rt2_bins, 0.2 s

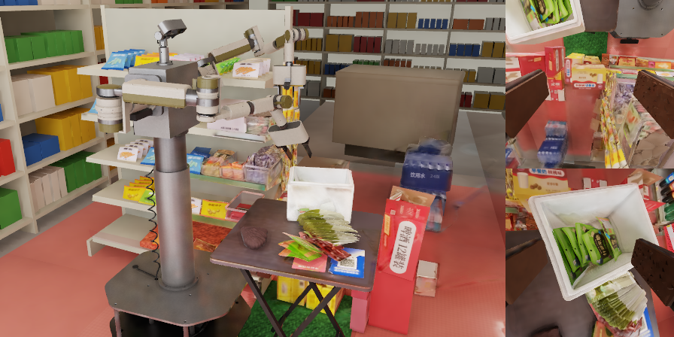R 532 166 282, 31 45 -84, 95 -14 27, 84. L 419 385 458, 3 0 -100, -100 -1 -3, 84. Camera 990 -1678 909, -32 88 -34, 94 34 0

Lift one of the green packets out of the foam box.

0 127 128 129 128 129 128 0 128 128 128 128 128 128 0
